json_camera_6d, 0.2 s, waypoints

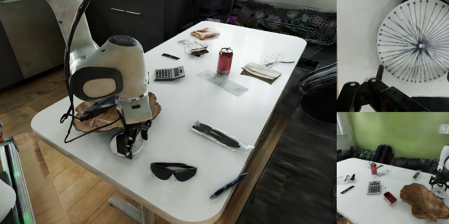R -96 113 734, 0 79 61, 45 -55 71, 87. Camera 563, 0 -79 -61
{"arm": {"position": [-0.096, 0.113, 0.734], "rotation": [-0.895, -0.273, 0.353, 0.446, -0.548, 0.708], "gripper": 0.087}}

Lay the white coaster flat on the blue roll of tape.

{"arm": {"position": [-0.101, 0.108, 0.736], "rotation": [-0.895, -0.272, 0.353, 0.446, -0.549, 0.707], "gripper": 0.077}}
